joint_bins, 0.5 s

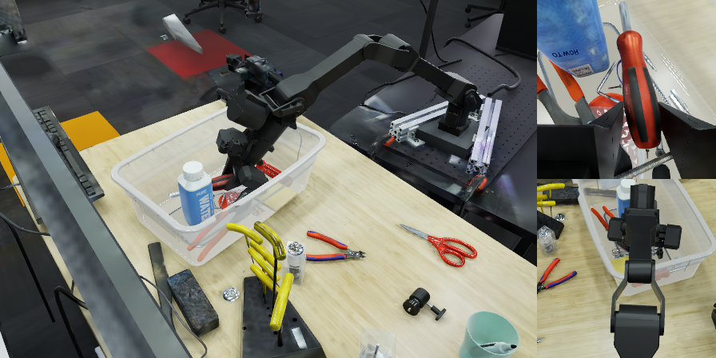R joints -24 148 121 -26 6 5, 573 -273 42, 51 -34 -79, -52 -85 3, 29. Camera 1102 336 715, -57 -52 -64, -67 74 0

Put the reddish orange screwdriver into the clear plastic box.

128 132 127 134 128 127 53
